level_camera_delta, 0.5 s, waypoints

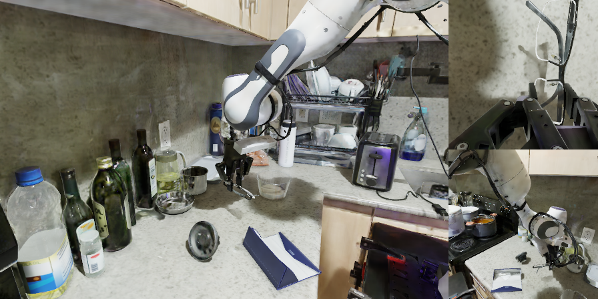R 36 376 763, 0 100 0, -80 0 -59, 33. Camera 474, 0 31 95, 100 -1 0

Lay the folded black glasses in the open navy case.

R605495352469518550468
